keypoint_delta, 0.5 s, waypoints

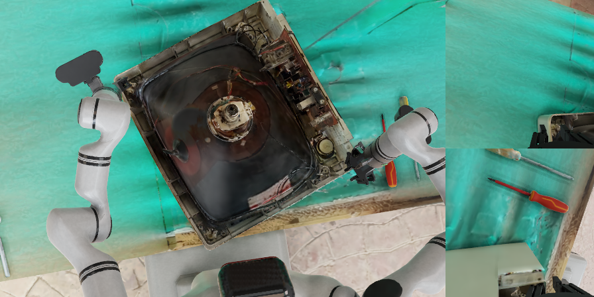R 423 1326 48, -7 97 -23, 48 -17 -86, 19. L -157 1305 252, -4 94 35, 88 -13 45, 27. Camera 1449, 8 99 8, 100 -8 0

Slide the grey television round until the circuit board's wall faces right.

R501500498502499495498501503 L501537500500502500493501495
